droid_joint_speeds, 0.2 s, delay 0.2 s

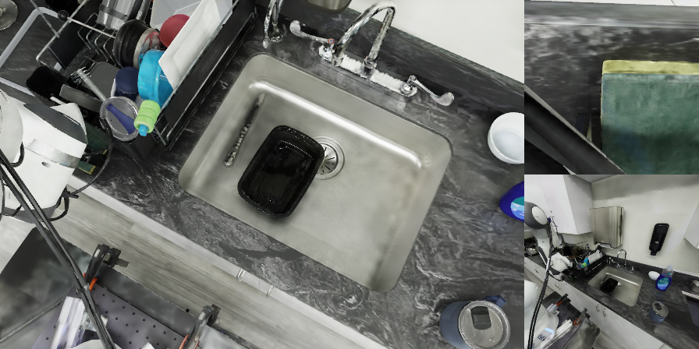R joints 25 23 8 -142 -61 170 88, 371 293 9, 20 0 -98, -4 100 0, 87. Camera 255 -222 943, 26 15 -95, 48 -88 0

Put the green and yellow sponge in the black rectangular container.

[0.00, -0.01, 0.00, -0.01, -0.01, 0.00, 0.01, 0.01]
